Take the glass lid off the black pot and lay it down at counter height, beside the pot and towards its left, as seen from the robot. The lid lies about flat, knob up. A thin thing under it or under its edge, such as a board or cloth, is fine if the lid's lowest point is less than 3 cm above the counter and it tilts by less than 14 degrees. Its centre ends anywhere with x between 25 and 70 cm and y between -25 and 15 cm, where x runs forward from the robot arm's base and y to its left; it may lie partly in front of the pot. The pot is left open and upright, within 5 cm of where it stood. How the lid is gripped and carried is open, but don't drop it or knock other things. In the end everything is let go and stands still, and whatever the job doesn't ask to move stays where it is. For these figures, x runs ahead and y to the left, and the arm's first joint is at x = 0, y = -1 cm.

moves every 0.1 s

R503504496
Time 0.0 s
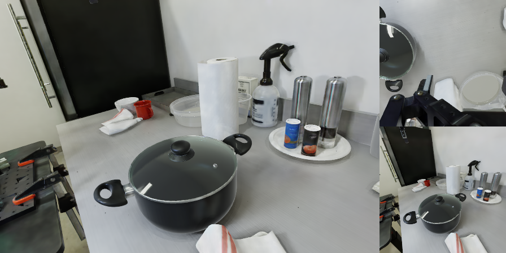C525 R439477402505600501462501593087e335408334

R507507492
R516516482
R524524473
R535535461
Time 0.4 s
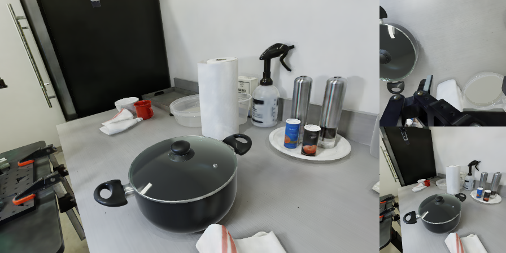C525 R442481397504600502463500593087e336408334

R542542452499499500500
R545547447
R547548446499499501500
R547548446
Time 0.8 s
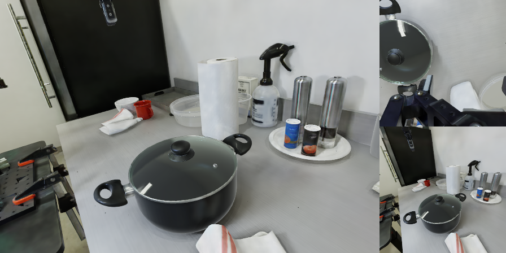C525 R455495382503600502463499593087e343407336

R548548447
R548548447
R548548447498498500500
R547548449
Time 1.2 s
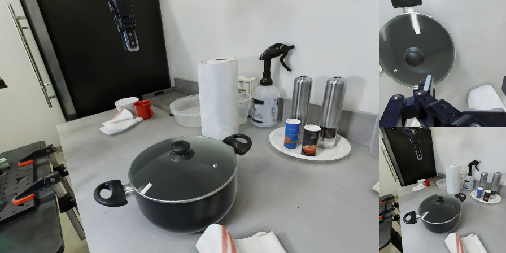C525 R468510366502600501463500593087e355407339

R548549451499498501500
R547549456
R546550460
R541550466500499501500
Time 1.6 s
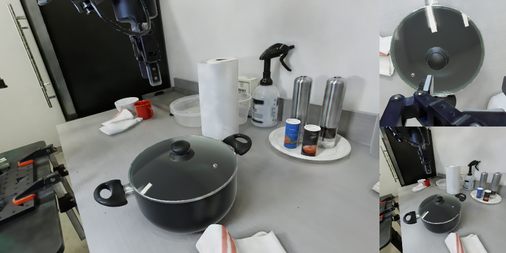C525 R478526353501600501463500593087e369410343

R537549472
R531544479
R526541484
R520534489
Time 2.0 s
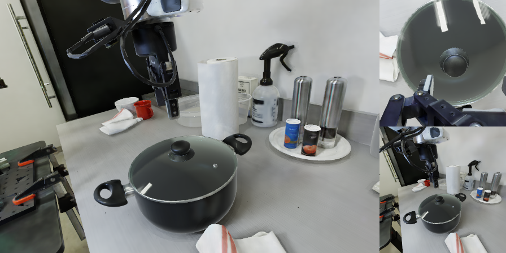C525 R485540346500600500463500593087e381414347

R516528492
R513519495500499500500
R511513497
R511506499
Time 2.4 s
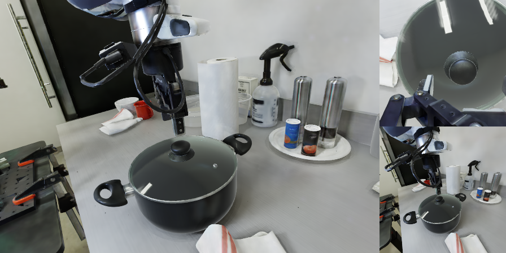C525 R486547345499600499462501593087e386417349

R510501499
R509499500
R508498500
R508498500
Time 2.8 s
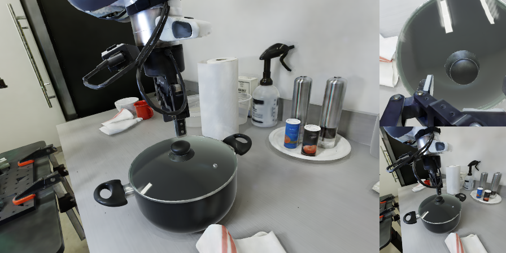C525 R486547345499600499462501593087e387417349

R508498500
R507499500
R504500499
R502501500
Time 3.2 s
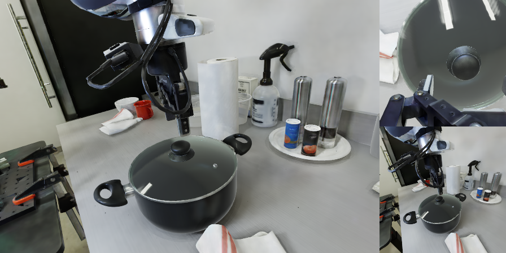C525 R488547345500600500462500592087e388418349

hold
hold
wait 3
R499504501
R499509502
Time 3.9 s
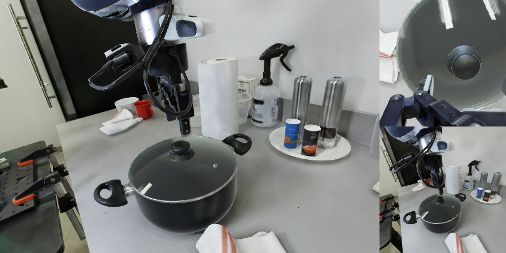C525 R488547345500600500462500592087e388418349

R499519503
R498526503
R497528502
R497527500
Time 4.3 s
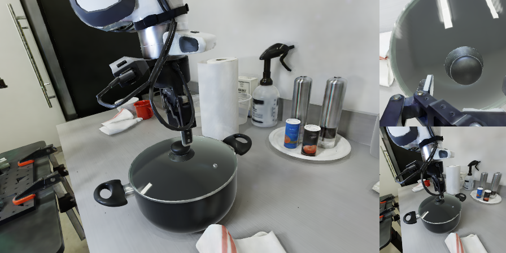C525 R489554346500600500462500592087e391420350

R497520500
R497513499
R497507500
R497503500
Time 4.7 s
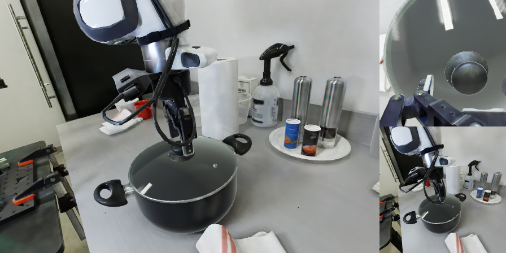C525 R489558346500600500462500592087e394422351

R497501500501500500460
R497500500501500500460
R497500500501500500460
R497500500500500500460
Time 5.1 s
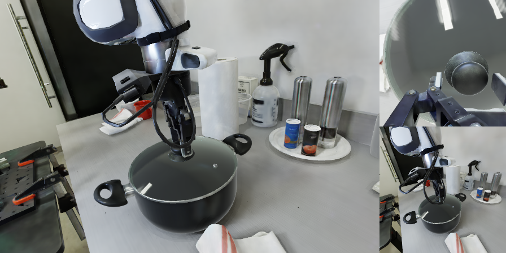C525 R489559346500600500462500593061e394422351

R497500500500500500460
R497500500500500500460
R497501500500500500460
R497501499500500500460
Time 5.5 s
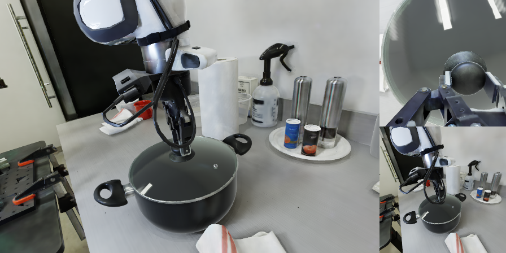C525 R489559346500600501462499592045e394422351

R497501499500500500460
R497501499500500500460
R497497499
R497494499
R497486499
R497478499
R497468499
R498458499
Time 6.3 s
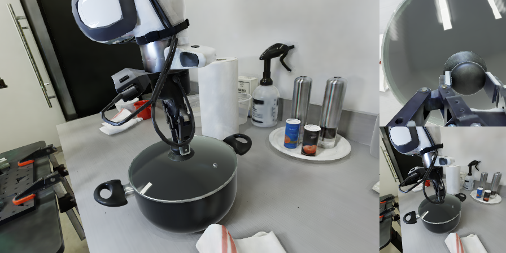C525 R488557346500600501462499592045e393422350

R498454499
R497454499
R497463500
R497473500
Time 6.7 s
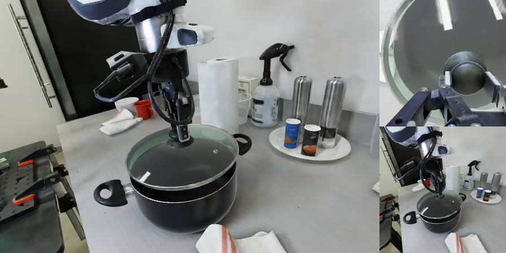C525 R489549346501600502461499592045e389419349

R497480500
R496484499
R497485499
R498484499
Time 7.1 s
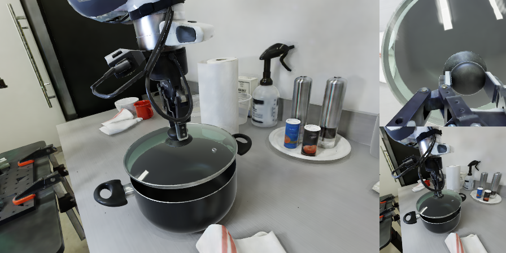C525 R488549346500600501461499592045e388418349

R499485500
R500487501
R501492502
R502498502
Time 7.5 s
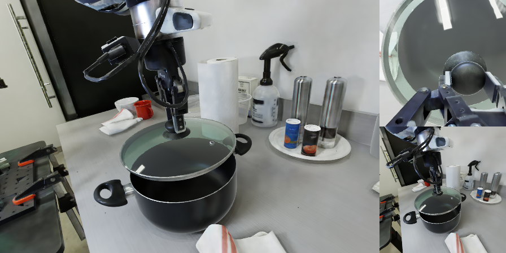C525 R488544346500600501462499593045e386417348

R502502501
R502504500
R502504499
R502504499
R502504499
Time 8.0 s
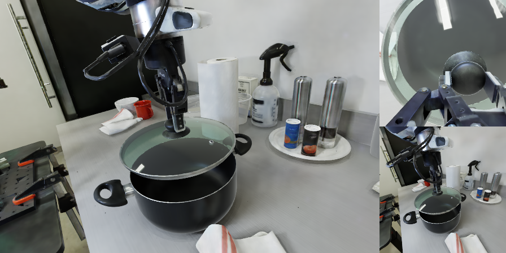C525 R487544346500600501462499593045e386417348

R502503499
R503502499
R503501500
R504500500
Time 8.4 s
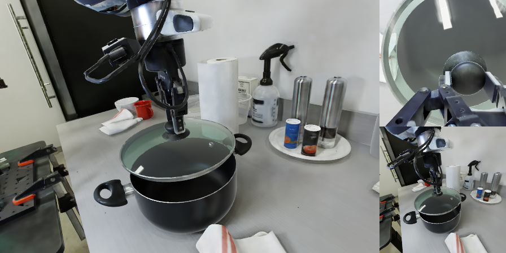C525 R487545346499600501462499593045e386417348

R503499500
R502499500
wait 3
R497500505
R493500510
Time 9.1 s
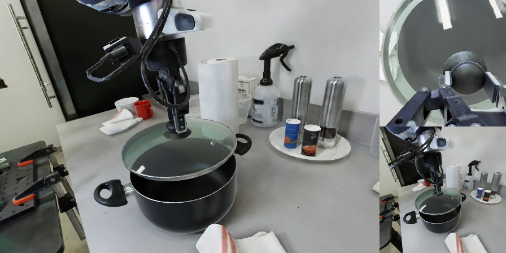C525 R488545346500600500462499592045e386417349

R484500523
R475500534
R462499549
R453496560
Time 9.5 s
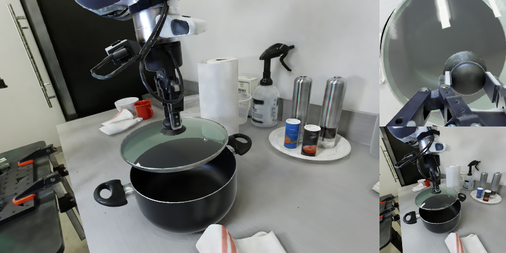C525 R484546356498600499462500592045e385416351

R446494566
R442492568
R440492567502501497490
R440492565502501497490
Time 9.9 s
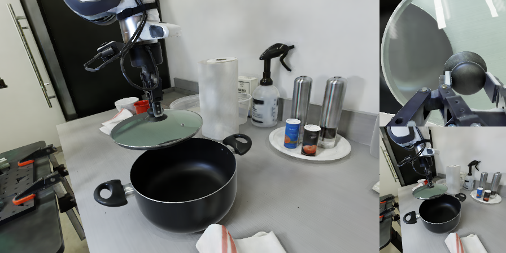C525 R470546377498600499462500592045e377413353

R441496563
R442500562
R446513558
R450526554
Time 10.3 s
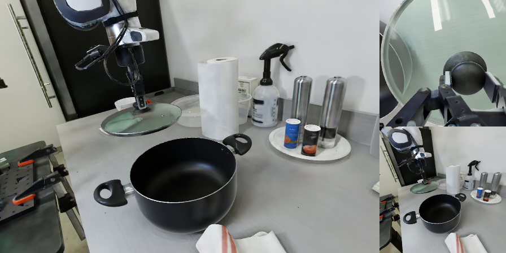C525 R454548397499600500462500592045e372411355

R461542539
R471555526
R484562511
R492564503
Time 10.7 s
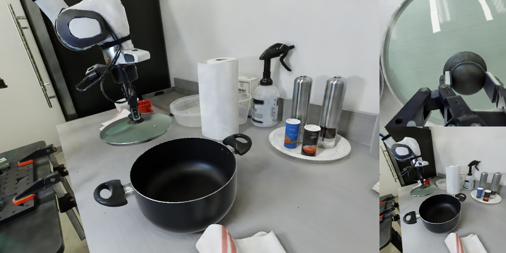C525 R446562406500600500461500592045e376414362

R496558500
R497551500
R499540502
R501533504
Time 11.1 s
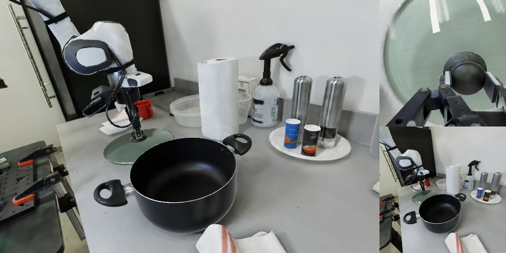C525 R445577405500600499461501592045e386421369

R501524504
R501518503
R500512502
R499507501
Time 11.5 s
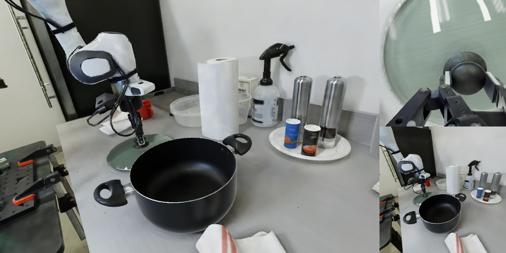C525 R446583406500600499461501592045e390425372

R499503501
R498503501
R498503500
R497503500
R497503500
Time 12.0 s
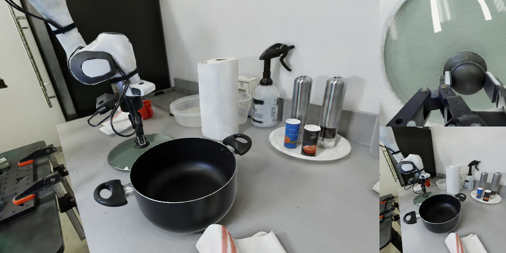C525 R446583406501600499462501593045e390425372

R497502499
R497502499
R496501498
R496501498
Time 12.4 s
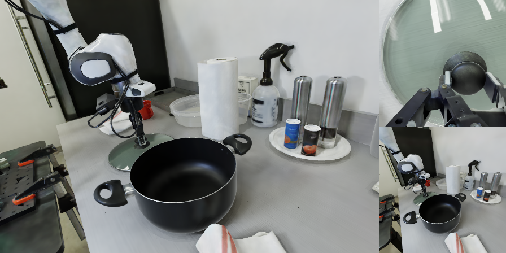C525 R446583406501600501463500593045e390425372

R496501498
R496501498
R496501498
R496501498
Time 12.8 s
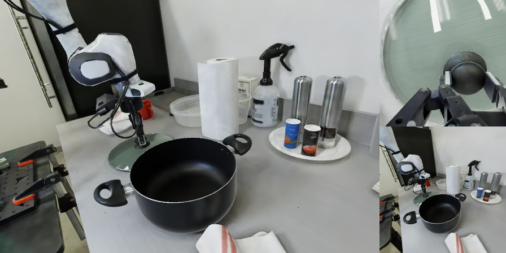C525 R446583406501600501463499593045e391425371

R496501498
R496501498
R496501498499499501540
R496501498499500501540
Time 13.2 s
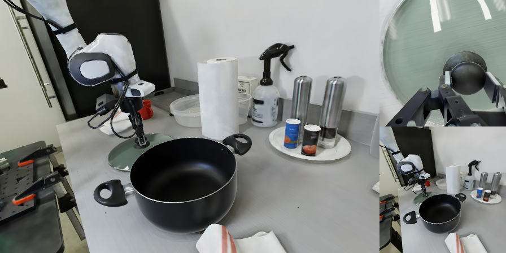C525 R446583406501600501462499593048e390425371

R496501498499500501540
R499500499499500501536
R503495501500500500527
R505492502500501500518
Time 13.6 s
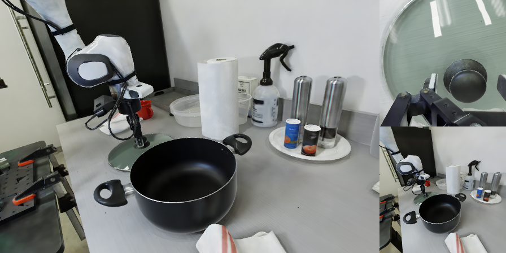C525 R444584405500600501462499592082e390425371

R505483502500501500510
R505474502
R503461501
R502451500
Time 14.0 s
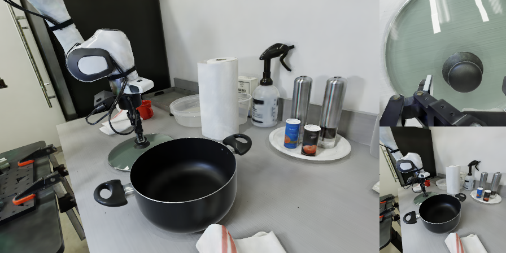C525 R445579407500600501462499592087e387423369

R500444499
R498440497
R497446495
R496454495
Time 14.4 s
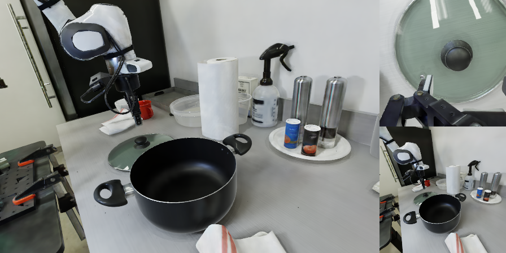C525 R446565407500600502461498592087e379416363

R496469495
R496482495
R497492496
R498496496497502500500
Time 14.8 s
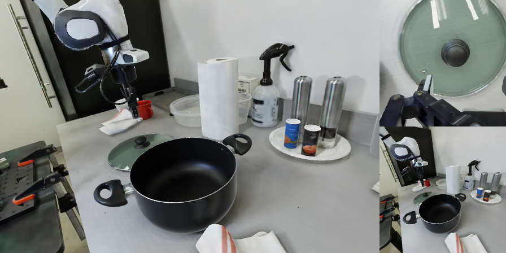C525 R445559407500600502461498592087e375413360

R499497497497502500500
R500496498
R500496499
R501496500
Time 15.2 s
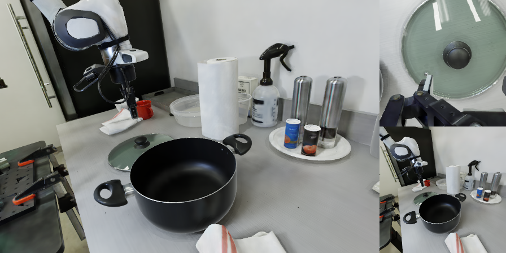C525 R445559406500600500462500592087e374413360

R502496500
R502497500
R502499500
hold
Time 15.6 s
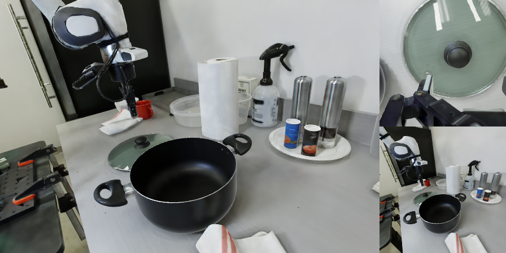C525 R445558406500600500463500593087e374413359

hold
hold
hold
hold
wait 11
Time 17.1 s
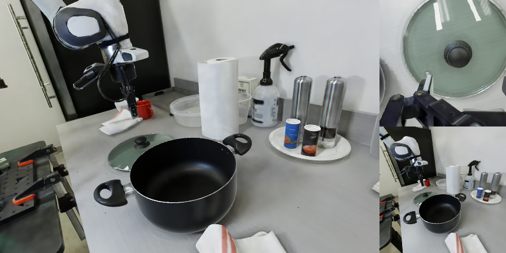C525 R445559406500600500463500593087e374413360

hold
hold
hold
